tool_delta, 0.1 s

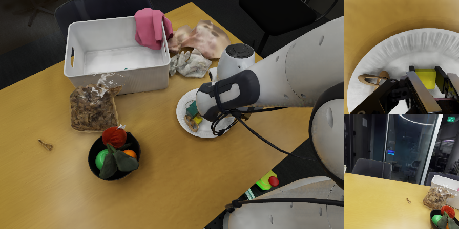R 172 747 411, 0 100 0, -51 0 -86, 30. Camera 763, 0 87 49, 100 0 0

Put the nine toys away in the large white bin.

R500501498500500500470
